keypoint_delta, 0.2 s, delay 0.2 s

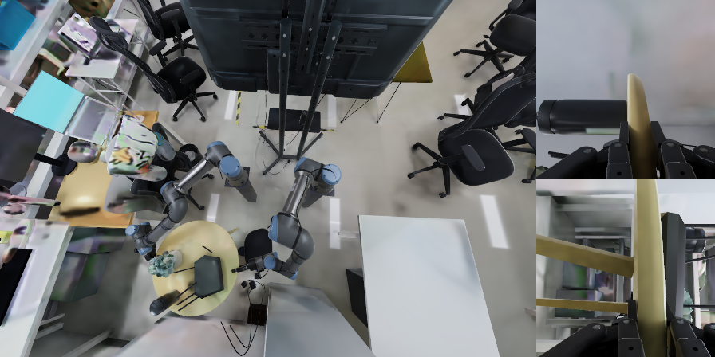R -300 1349 -259, -96 1 -29, -1 -100 -1, 21. L -869 1346 -231, 43 0 -90, -1 100 -1, 20. Camera 2058, -4 96 29, 100 5 0

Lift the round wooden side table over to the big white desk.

R495514500500479499500520500 L499518511497481499495522498
